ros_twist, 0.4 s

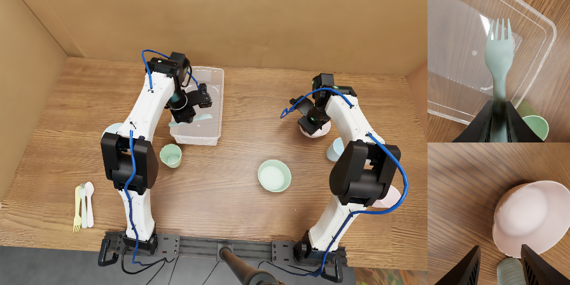R 435 -293 87, 13 -16 -98, 64 -74 20, 43. L 399 149 156, -3 -21 -98, -89 -44 12, 14. Camera 29 50 862, 38 1 -92, 6 -100 1

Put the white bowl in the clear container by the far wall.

right_twist: {linear: {x: 0.000, y: 0.000, z: -0.001}, angular: {x: 0.00, y: 0.03, z: 0.00}}
right_gripper: {position: 0.042}
left_twist: {linear: {x: 0.005, y: 0.001, z: -0.026}, angular: {x: 0.00, y: 0.01, z: -0.01}}
left_gripper: {position: 0.000}
